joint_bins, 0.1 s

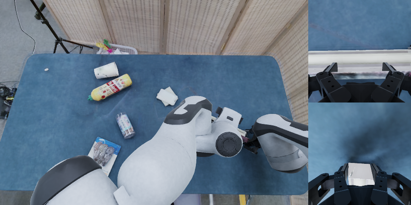R joints -58 22 33 -143 32 164 9, 445 -416 27, 22 27 -94, -91 40 -10, 43. L joints -49 35 3 -110 44 167 -109, 480 -272 75, 43 -19 -88, -41 -91 0, 85. Camera 242 -17 877, 37 3 -93, 8 -100 0

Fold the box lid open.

125 123 129 126 129 124 127 217 133 121 121 123 121 122 135 255
